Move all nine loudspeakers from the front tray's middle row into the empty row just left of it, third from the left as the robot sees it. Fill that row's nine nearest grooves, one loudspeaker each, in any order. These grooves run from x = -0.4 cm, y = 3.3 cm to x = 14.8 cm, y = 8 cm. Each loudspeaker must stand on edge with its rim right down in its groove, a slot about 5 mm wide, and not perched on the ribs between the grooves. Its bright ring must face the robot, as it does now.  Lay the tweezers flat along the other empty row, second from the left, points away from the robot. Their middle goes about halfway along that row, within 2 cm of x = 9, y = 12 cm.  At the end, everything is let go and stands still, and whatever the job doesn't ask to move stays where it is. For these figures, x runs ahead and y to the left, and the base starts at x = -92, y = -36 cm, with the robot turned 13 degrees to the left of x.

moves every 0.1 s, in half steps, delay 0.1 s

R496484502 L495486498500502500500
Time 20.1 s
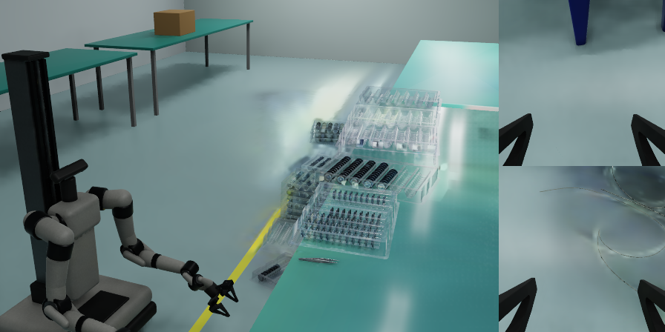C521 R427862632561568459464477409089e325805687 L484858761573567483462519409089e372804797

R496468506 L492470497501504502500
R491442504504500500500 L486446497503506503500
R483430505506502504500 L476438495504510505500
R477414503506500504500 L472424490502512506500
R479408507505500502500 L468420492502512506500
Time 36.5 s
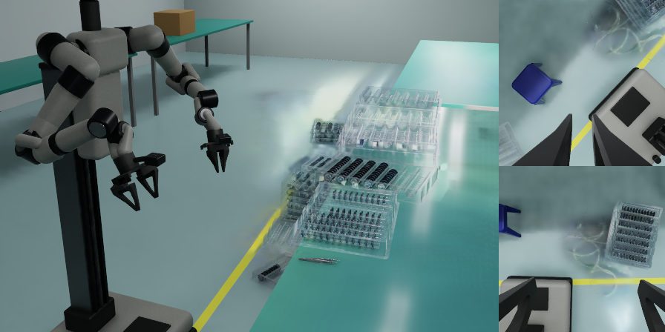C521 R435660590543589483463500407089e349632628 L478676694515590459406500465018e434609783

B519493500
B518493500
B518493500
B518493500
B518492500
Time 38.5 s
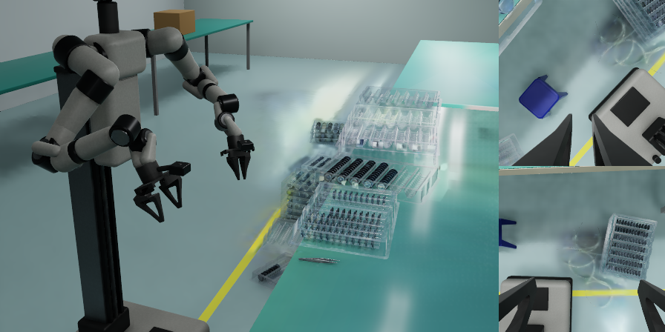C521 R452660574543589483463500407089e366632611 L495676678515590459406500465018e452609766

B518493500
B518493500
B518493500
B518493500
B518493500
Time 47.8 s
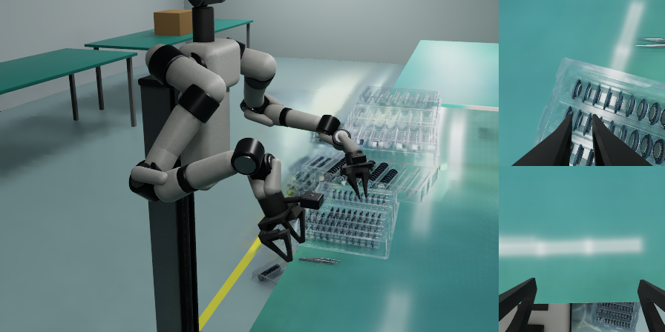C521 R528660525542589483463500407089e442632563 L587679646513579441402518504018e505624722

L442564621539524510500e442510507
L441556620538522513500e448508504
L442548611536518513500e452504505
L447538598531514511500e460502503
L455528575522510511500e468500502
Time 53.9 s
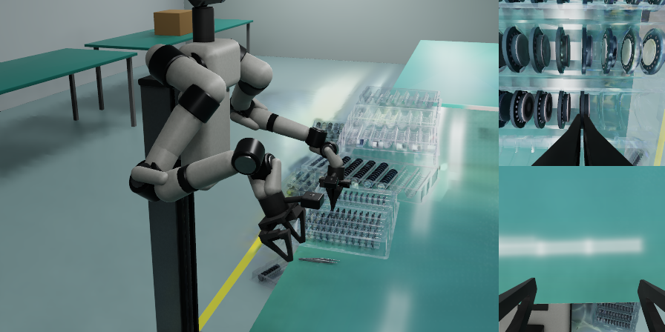C521 R528660525543589483463500407089e442631563 L572705684493597477405501531002e493626724

L496430506
L492434512
L474460537
L461478557e460476523
L462492550e467478520
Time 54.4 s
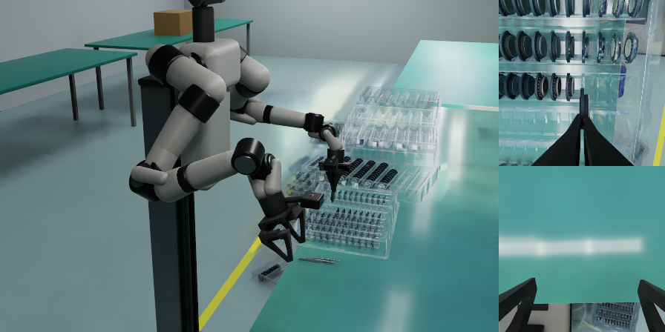C521 R528660525543589483463500407089e442631563 L571690688496597476405503530003e488624726

L463506548
L466510549
L471512555
L478524531
L489526515
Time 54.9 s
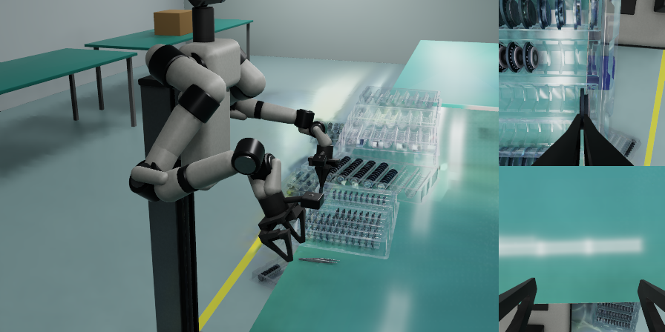C521 R528660525543589483463500407089e442631563 L564692700493597477405501531003e480621729

L495526509
L496522506e499512487
L499516503e500514485
L504510498
L502510499
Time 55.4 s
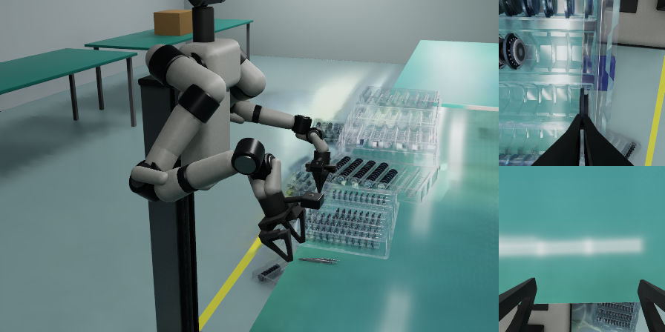C521 R528660525543589483463500407089e442631563 L562698701494597476405501530003e479623727

L503512501
L504512500
L504508500
L504500500e502508490
L504498500e501506491
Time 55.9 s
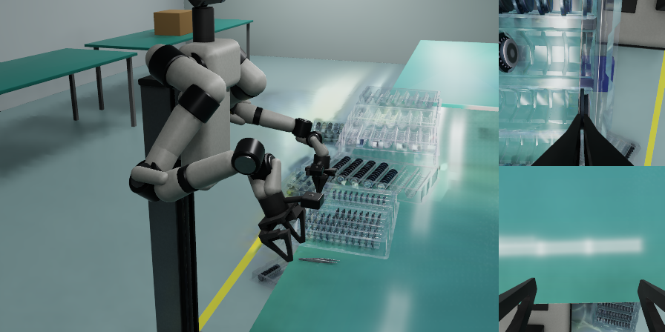C521 R528660525543589483463500407089e442631563 L562701701493597477405501530003e480624727

hold
hold
hold
hold
hold
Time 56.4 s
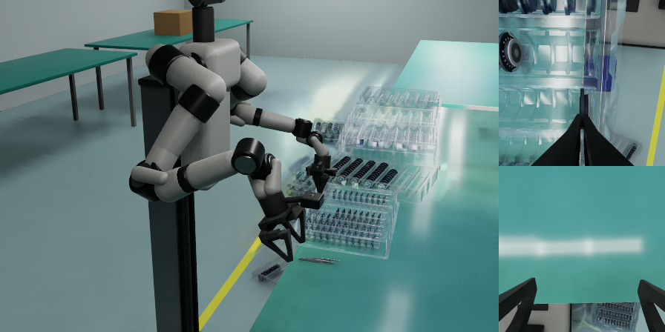C521 R528660525543589483463500407089e442631563 L563701701494597477405502530003e479625726

hold
hold
L494504502
L489508505
L491508504
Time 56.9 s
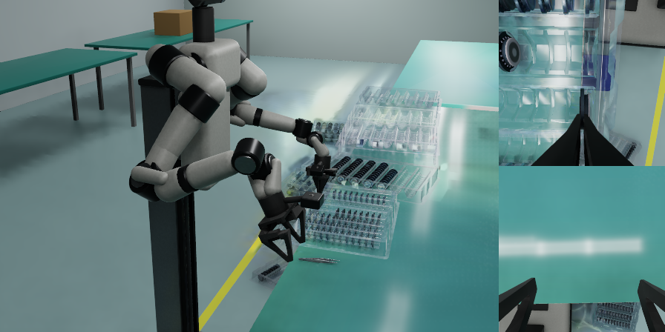C521 R528660525543589483463500407089e442631563 L562701701493597477405501531003e480625726

L492508501
L496508500
L499508498
L504510498e501510487
L506510498e505512485
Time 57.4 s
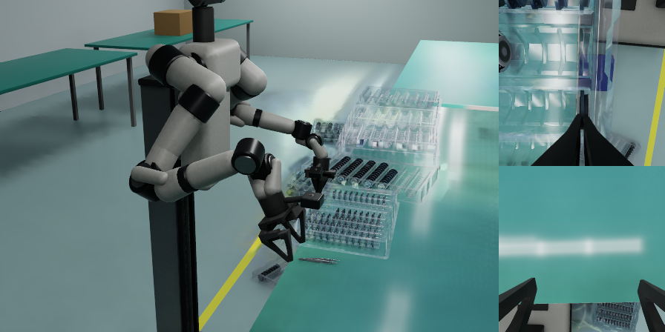C521 R528660525543589483463500407089e442631563 L562704702493597478405500532003e480625725

L507510495
L503510497
L504500498
L503498497
L503498497
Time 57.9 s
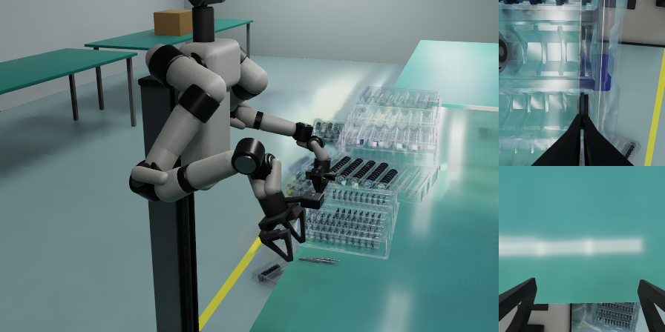C521 R528660525543589483463500407089e442631563 L562705702492597478405500531002e480627724

L503498497
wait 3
L498500501
L494500502
L498500501497500499514
L500498500498500501508
L499484503500500500513
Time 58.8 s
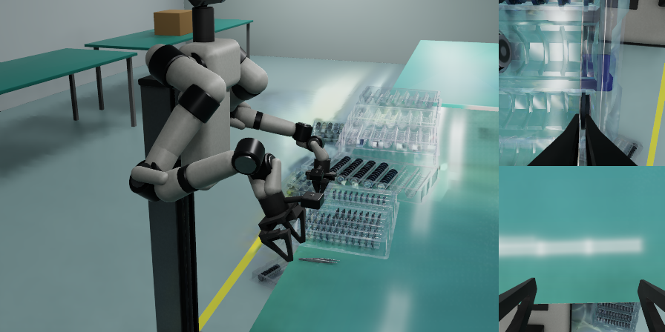C521 R528660525543589483463500407089e442631563 L563705701494597477405501531008e480627724

L495470504501500502508
L503458492501500502506
L511458480
L525470461
L540480451
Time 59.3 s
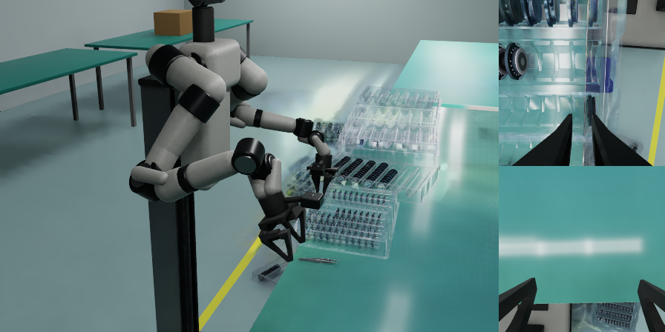C521 R528660525543589483463500407089e442631563 L564699698493597476405501531017e480627724

L536488451
L532494463
L527500471e542488508
L523502473e541484511
L523502486
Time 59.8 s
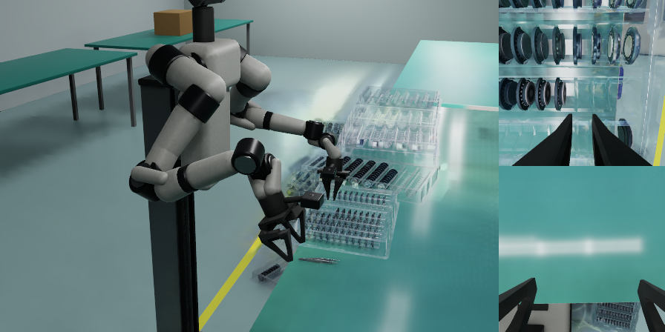C521 R528660525543589483463500407089e442631563 L572699686492597476405501532017e489627723

L519500488
L511500495
L509504501
L508508499e518488508
L506510498e518488508
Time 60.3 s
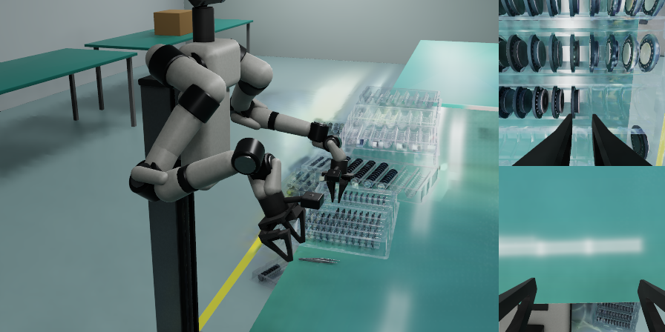C521 R528660525543589483463500407089e442631563 L574700683493597476405501532017e494627723

L507508501
L511508500
L506506500
L505500502
L504498505
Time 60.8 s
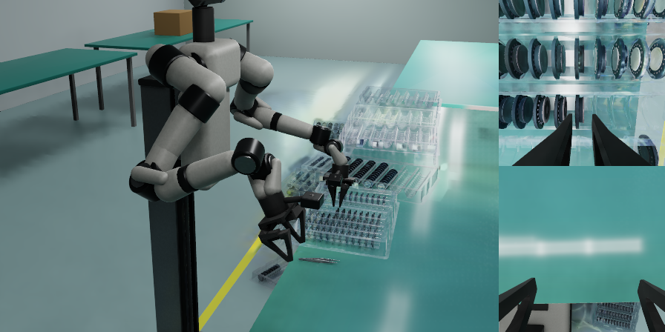C521 R528660525543589483463500407089e442631563 L575702681493597476405501532017e496626723

L502498506
L502498504
hold
hold
hold
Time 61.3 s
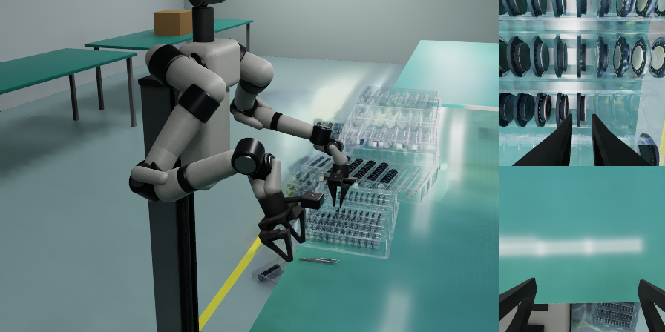C521 R528660525543589483463500407089e442631563 L575702682493597476405501532017e497626723

hold
L501508502
L500518500
L498524496
L500522496
L503512497499502498490
L502502495499502498490
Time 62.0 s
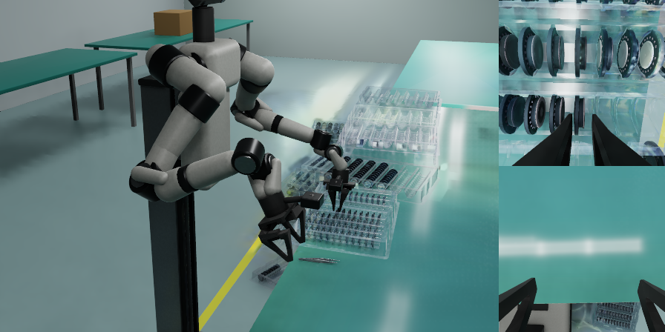C521 R528660525543589483463500407089e442631563 L575707683492597477405500530015e498626722

L500498494499502498495
L498500494
L498474494
L498446494
L494430502
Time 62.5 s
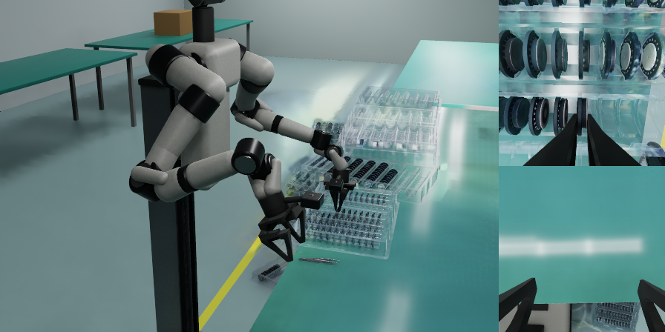C521 R528660525543589483463500407089e442631563 L576703682494597477405501531009e496626723

L489436509
L470462536
L458478554e458476528
L457492548e462478524
L453506543
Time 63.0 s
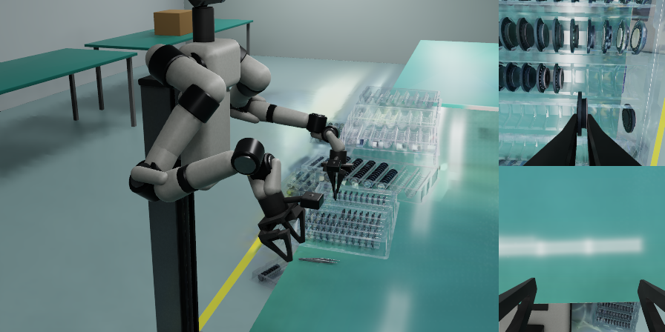C521 R528660525542589483463500407089e442631563 L573692690495597477404502529009e491623727

L458510545
L462512548
L473526529
L484532513
L492530506
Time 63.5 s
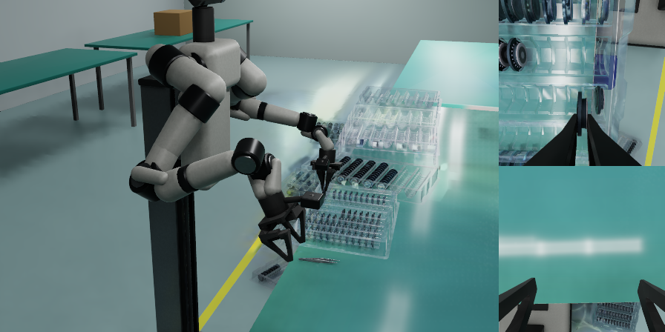C521 R528660525543589483463500407089e442631563 L566696699494597478405501530009e483621729

L494518502
L500512500e499512487
L503510497e500514485
L500514496
L499514498
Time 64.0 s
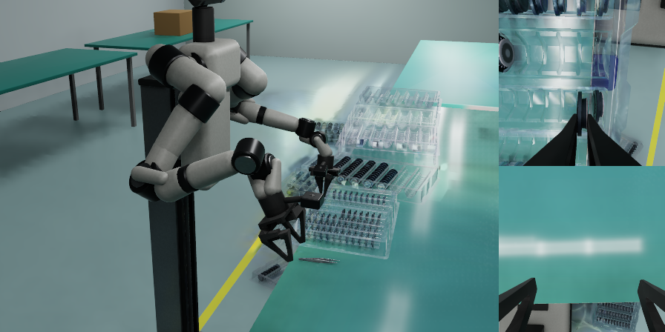C521 R528660525543589483463500407089e442631563 L565702700493597477405501530009e483623727

L501512497
L503510497
L503506497
Le498508490
L501498497e496508491
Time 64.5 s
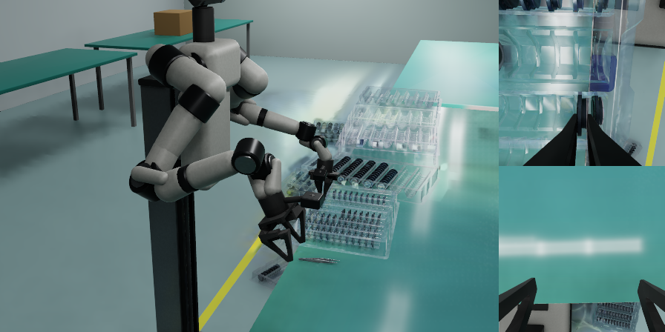C521 R528660525543589483463500407089e442631563 L565704700493597478405500530009e484624727

hold
L497496499
L497496499
L497496499
L497498499
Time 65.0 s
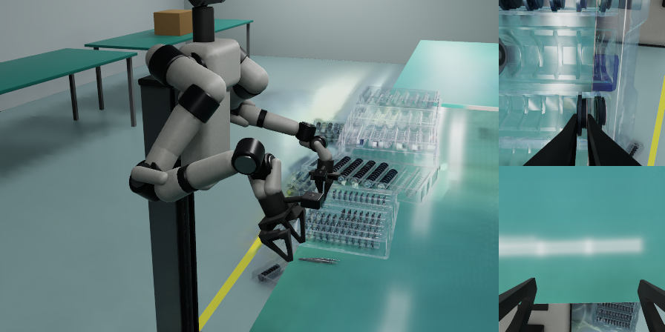C521 R528660525543589483463500407089e442631563 L565705700494597478405501531009e484625726

hold
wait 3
L503502501
L505506502
L508508503
L509510501
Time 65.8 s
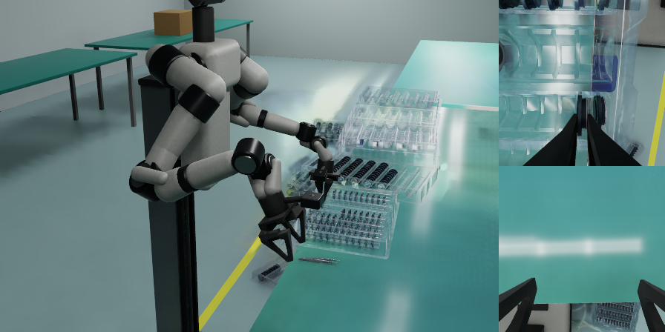C521 R528660525543589483463500407089e442631563 L565705700493597477405500531009e484625726

L508510499
L509510496
L507510497
L506510500e503506492
L504508500
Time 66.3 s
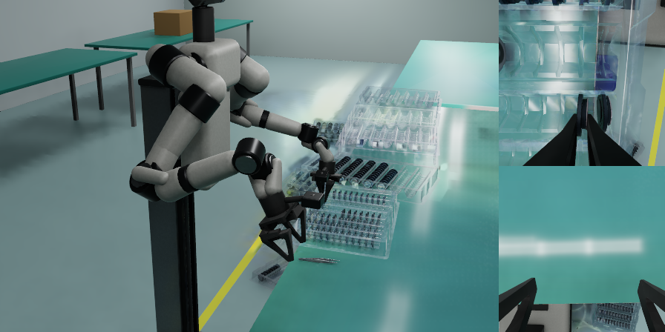C521 R528659525543589483463500407089e442631563 L566706700492597477405500531009e486625726

L505500502
L505500502
L505500502
L503500503
L503500503
L496500506
L490498508
